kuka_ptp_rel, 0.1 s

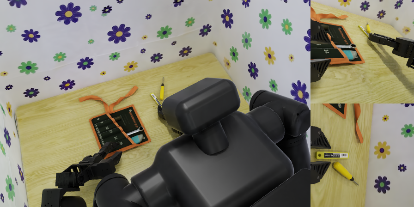R joints 26 -11 19 -124 -10 23 -25, 430 -155 20, 91 -3 -42, -3 -100 0, 23. L joints 20 26 8 -117 -27 -30 -60, 335 119 60, 41 -75 -52, -70 10 -71, 28. Camera -203 281 1108, 50 -31 -81, -53 -85 0

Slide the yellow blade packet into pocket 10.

R: PTP_REL {A1 0.13, A2 -0.01, A3 -0.03, A4 -0.01, A5 0.06, A6 -0.15, A7 0.06}
R: GRIP(19.3)
L: GRIP(29.6)
